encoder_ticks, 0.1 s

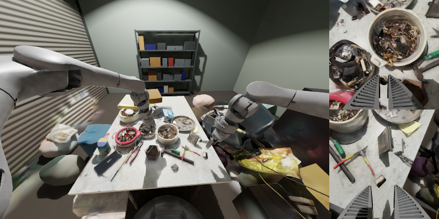R joints 32 -76 -87 -118 127 -72 -44, 441 -272 140, 17 6 -98, 50 -87 3, 52. L joints -57 32 123 -88 -104 56 2, 572 120 128, 18 -11 -98, -75 -65 -6, 18. Base. Camera 47 26 665, 84 0 -54, 0 -100 0
2416,1184,1054,708,3495,1228,1550,52,1400,2406,3449,1050,859,2682,2068,18,0,0,2048

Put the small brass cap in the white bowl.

2416,1184,1054,708,3495,1228,1550,51,1409,2375,3443,1094,855,2681,2064,13,0,0,2048
